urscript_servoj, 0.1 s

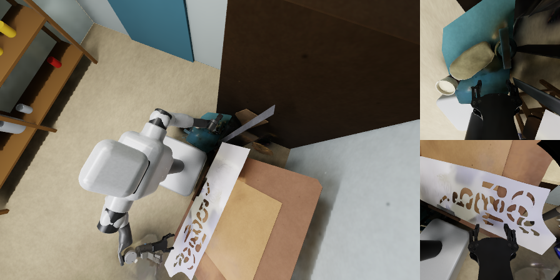R joints -30 8 51 -97 -6 7 71, 248 -434 351, 74 30 -60, 36 -93 -2, 72. L joints 14 14 -17 -68 -86 25 52, 193 430 97, 2 9 -100, 98 -18 0, 71. Camera 295 114 1492, -7 16 -99, 92 38 0
servoj([-0.5196, 0.1442, 0.8929, -1.7015, -0.1095, 0.1276, 1.2419]) # right
rq_move(0) # right
servoj([0.2483, 0.2427, -0.2952, -1.1885, -1.4997, 0.4405, 0.9017]) # left
rq_move(5) # left

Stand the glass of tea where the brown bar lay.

servoj([0.4675, 0.2559, -0.2810, -1.3723, -1.4820, 0.5134, 0.8321]) # left
rq_move(0) # left
